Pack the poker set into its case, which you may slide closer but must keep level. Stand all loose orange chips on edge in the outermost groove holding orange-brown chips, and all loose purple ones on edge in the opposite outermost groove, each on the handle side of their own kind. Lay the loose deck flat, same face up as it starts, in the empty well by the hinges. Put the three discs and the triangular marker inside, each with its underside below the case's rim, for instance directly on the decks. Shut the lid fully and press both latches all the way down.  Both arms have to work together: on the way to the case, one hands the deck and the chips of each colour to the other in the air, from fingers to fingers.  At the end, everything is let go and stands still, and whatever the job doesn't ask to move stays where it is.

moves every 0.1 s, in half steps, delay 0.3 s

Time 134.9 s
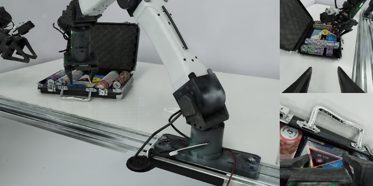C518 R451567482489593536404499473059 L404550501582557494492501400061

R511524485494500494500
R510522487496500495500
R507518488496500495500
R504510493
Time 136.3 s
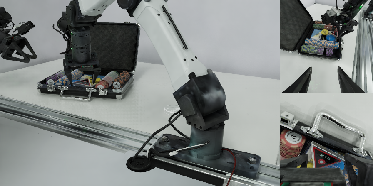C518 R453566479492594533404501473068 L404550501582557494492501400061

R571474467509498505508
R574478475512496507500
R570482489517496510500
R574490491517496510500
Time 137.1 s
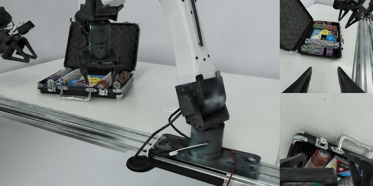C518 R472562465492593536404502473080 L404550501582557494492501400061

R551494492512494507500
R546488496513492510500
R547490494513492510500
R567502478511492509500
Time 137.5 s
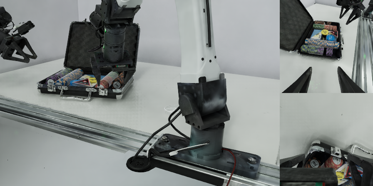C518 R481562461490591540404502472080 L404550501582557494492501400061

R553498488509494505500
R548494492512492507500
R547494490512490507500
R565504474510490506500
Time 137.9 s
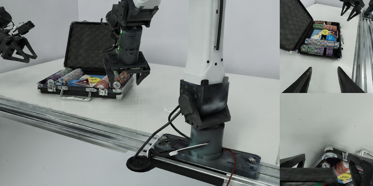C518 R491561457488589543404501472080 L404550501582557494492501400061

R552500485509492505500
R547494490510490506500
R549498486510488506500
R564504472509488505500
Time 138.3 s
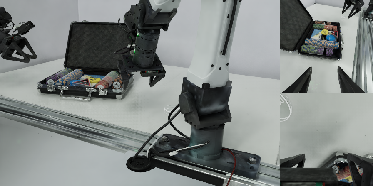C518 R501561452487587547404501471080 L404550501582557494492501400061

R550502480509490505500
R545498482509488505500
R546502480507486504500
R556506474507486504500
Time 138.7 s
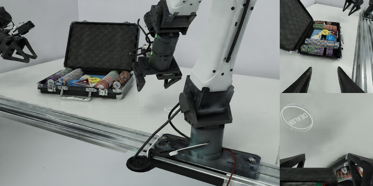C518 R513561447486584552404501472080 L404550501582557494492501400061

R549504477507488504500
R532514479503484504500
R520524481500484504500
R514530483498484503500
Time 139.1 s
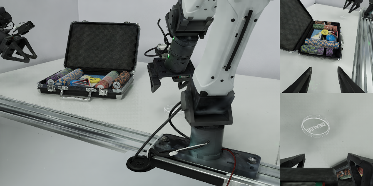C518 R522560443485581557404502472080 L404550501582557494492501400061

R511524488500486504500
R508514498503488504500
R503504504504490505500
R497508510504490505500
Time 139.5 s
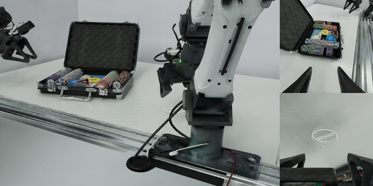C518 R526563440484582555405501470080 L404550501582557494492501400061

R493512512504490505500
R493516512504492505500
R495520513502494505500
R496516511502494505500
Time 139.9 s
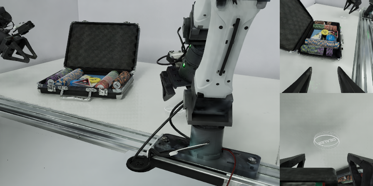C518 R527565439482581555405502467080 L404550501582557494492501400061

R496510511502494505500
R494504510502494505500
R495504509502496505500
R495504509500496504500
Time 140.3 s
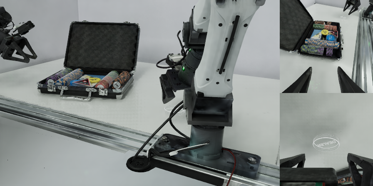C518 R527567439482581556406502467080 L404550501582557494492501400061

R496506507500496504500
R496504507500496504500
R497502505
R497498505
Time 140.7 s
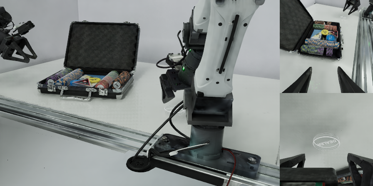C518 R527567440481581556406501467080 L404550501582557494492501400061

R498498503
hold
hold
hold
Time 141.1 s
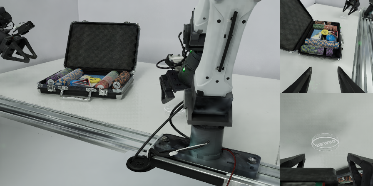C518 R527567441479580556406500465080 L404550501582557494492501400061

R500508504
R499516511
R496532519
R494542522
R495544520
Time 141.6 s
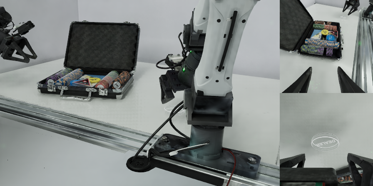C518 R526568441479580555406499465080 L404550501582557494492501400061

R495536518
R496520516507502499500
R497510514508502498500
R498504508505504498500
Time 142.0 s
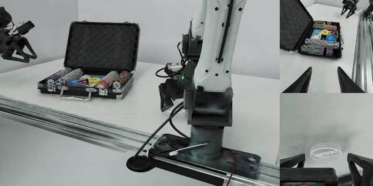C518 R526575442478582553407498464080 L404550501582557494492501400061

R497504501
R498506495498504499500
R499508490494504499500
R499510490494504499495
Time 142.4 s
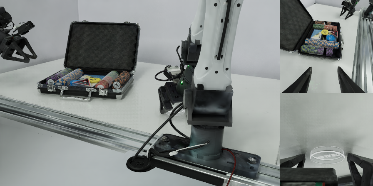C518 R526577445478580556407500464080 L404550501582557494492501400061

R499508490494504499495
R499508490494504499490
R499508490494504499490
R499508490494504499490
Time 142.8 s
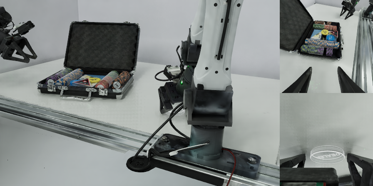C518 R526577445478580556407500464075 L404550501582557494492501400061

R500508491494504499490
R502508492496502500490
R503508490496502500490
R501508489496502500490
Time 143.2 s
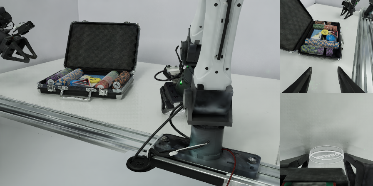C518 R526577445478580556407500464063 L404550501582557494492501400061

R501508489496502500495
R500508491496500500495
R501500494498500499495
R500492496500500500505
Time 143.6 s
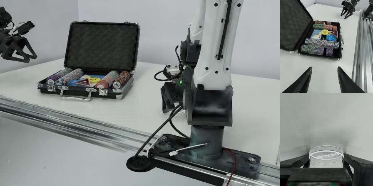C518 R526577445479580556406499465059 L404550501582557494492501400061

R500478496
R499464497
R501456503
R499448513
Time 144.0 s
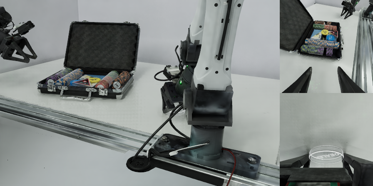C518 R526577444479581555406499465059 L404550501582557494492501400061

R477442545509500500500
R455438571512502500500
R441438584513504501500
R440446590511508501500
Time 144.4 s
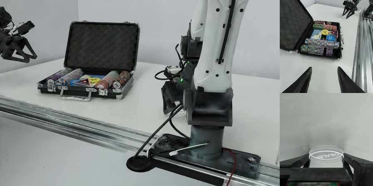C518 R526575440480584551406498466059 L404550501582557494492501400061

R445450590510514503500
R440450595510514503500
R452452581511512504500
R451452580512512502500
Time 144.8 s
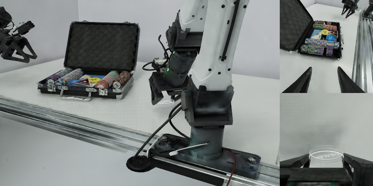C518 R517571447479584550406498465059 L404550501582557494492501400061

R448452581511512504500
R436450590510510503500
R446452580511508504500
R447454578511510504500
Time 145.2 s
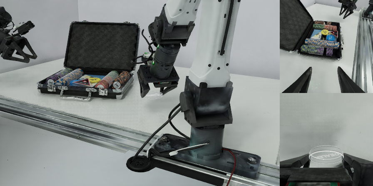C518 R509568455482585549405498469059 L404550501582557494492501400061

R446456575511510504500
R433454586510508503500
R444456576511506504500
R445456577511506504500
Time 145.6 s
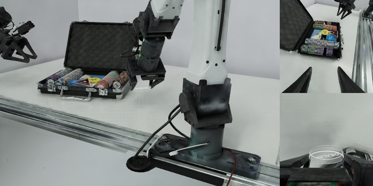C518 R500566465484586549404498472059 L404550501582557494492501400061

R445460574511504504500
R433460586510502503500
R443462573511502504500
R443464573511500504500
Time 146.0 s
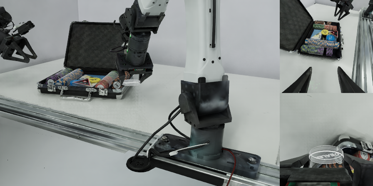C518 R493564472485586549403498474059 L404550501582557494492501400061

R443466573512498502500
R432464588512496502500
R443466573514496503500
R444468572513496505500
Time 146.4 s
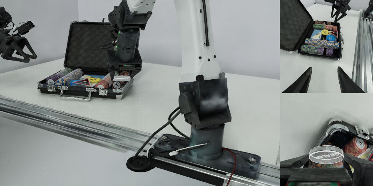C518 R485563481485586549403498474059 L404550501582557494492501400061

R443470573512494502500
R431468590514492503500
R442468575514492503500
R443472569512490502500
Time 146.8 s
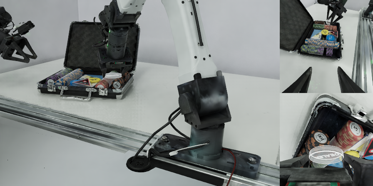C518 R476563490484586549404499472059 L404550501582557494492501400061

R443472569512488502500
R434470580514486503500
R440472570514486503500
R449480554512486502500
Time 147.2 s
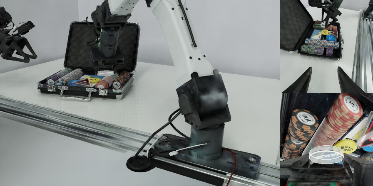C518 R469563499483585550405499470059 L404550501582557494492501400061

R455482544511486501500
R458482543511486504500
R461482540511486504500
R464480535511488504500
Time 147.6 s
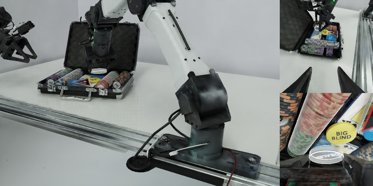C518 R462564507482584551405499468059 L404550501582557494492501400061

R466476532511488504500
R468476528512490507500
R473480524512490507500
R477484521512490507500
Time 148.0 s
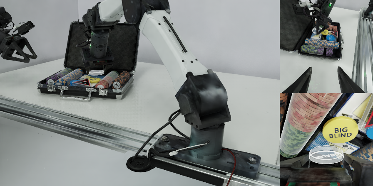C518 R459566511482584550406500465059 L404550501582557494492501400061

R477484521512490507500
R477482521512490507500
R477482521512492507500
R478480522512492507500
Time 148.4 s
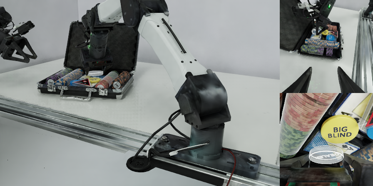C518 R459567511482585550406501465059 L404550501582557494492501400061

R478480522512492507500
R477478521514492508500
R479478521512492507500
R482476520512494507500
R489482512509496505500
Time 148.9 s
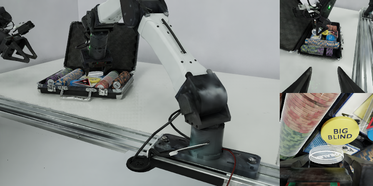C518 R458568512481584550407501464059 L404550501582557494492501400061

R492486509505498503500
R495490504
R499492502
hold
